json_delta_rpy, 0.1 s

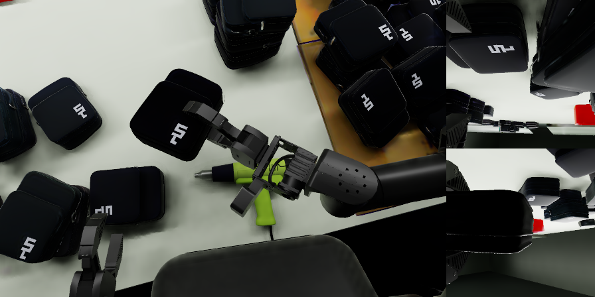R 377 45 200, 65 75 -16, 15 8 99, 69. L 189 256 121, 90 -11 -43, 43 -5 90, 106. Camera 155 8 777, 23 -3 -97, -14 -99 0

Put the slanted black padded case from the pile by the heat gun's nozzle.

{"right": {"position": {"x": -1.9, "y": 16.8, "z": -12.5}, "rotation": {"roll": -2.2, "pitch": 0.2, "yaw": 4.7}, "grip": 0.45}, "left": {"grip": 0.99}}
